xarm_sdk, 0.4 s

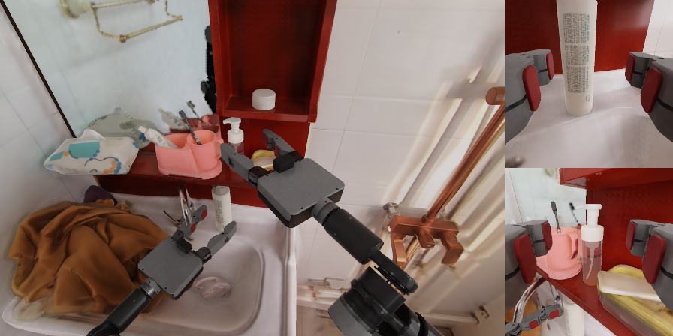R 600 8 133, 84 54 0, 54 -84 -3, 106. L 595 103 -162, 83 -56 0, -56 -83 -4, 106. Base. Camera 75 -1 475, 78 -1 -63, -1 -100 0
right.set_servo_cartesian([600.4, 7.8, 133.4, -89.0, -88.5, -58.6])
right.set_gripper_position(850)
left.set_servo_cartesian([595.4, 103.5, -162.3, -91.4, -87.9, -122.4])
left.set_gripper_position(850)
base.move(0.0, 0.0, 0.0)

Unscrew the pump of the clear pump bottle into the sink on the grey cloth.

right.set_servo_cartesian([608.7, 10.7, 126.9, -103.7, -88.7, -44.0])
right.set_gripper_position(636)
left.set_servo_cartesian([589.2, 104.0, -161.1, -91.3, -88.0, -122.7])
left.set_gripper_position(847)
